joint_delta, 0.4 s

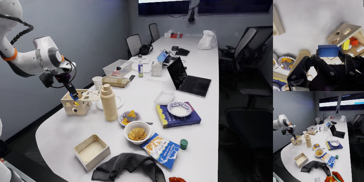R joints 28 15 0 -135 -17 156 65, 481 241 210, 14 -5 -99, 39 92 1, 59. Camera 27 -415 645, 76 38 -53, 42 -91 -5

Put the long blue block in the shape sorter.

R545580503639482434555460
